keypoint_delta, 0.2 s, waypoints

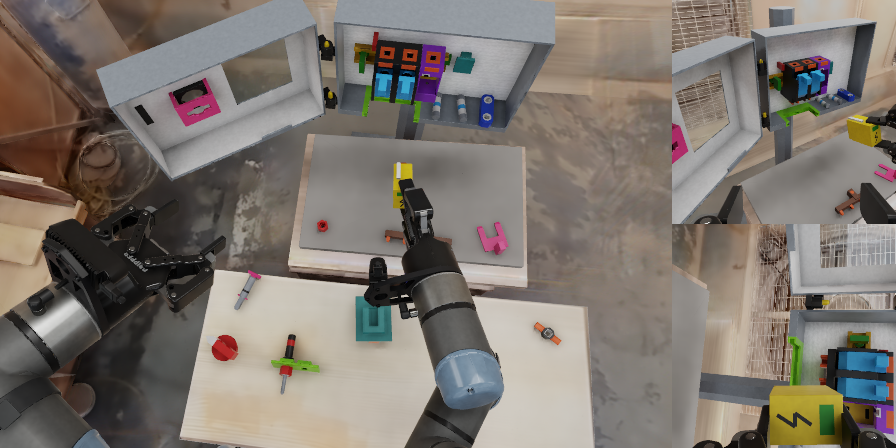R 89 690 306, -17 29 94, -6 -96 28, 46. L -191 555 211, 56 41 72, 79 0 -61, 80. Camera 1769, -3 94 35, 100 3 0

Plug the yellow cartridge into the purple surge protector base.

R517493555514398531522473494 L500500500504500497497500503
